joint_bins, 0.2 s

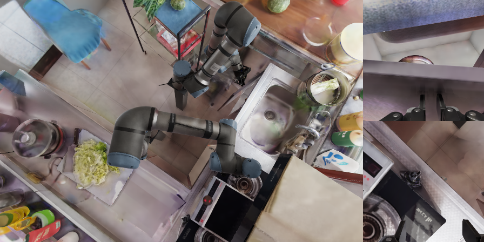R joints -65 -98 -93 -79 90 160, 551 -113 912, 0 0 -100, -70 71 0, 72. L joints -15 -133 -137 2 46 87, 412 517 565, 68 -16 -72, -23 -97 0, 18. Camera 281 -199 1888, -9 13 -99, 83 56 0

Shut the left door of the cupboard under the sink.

128 128 128 128 128 128 211 127 125 128 135 127 124 12
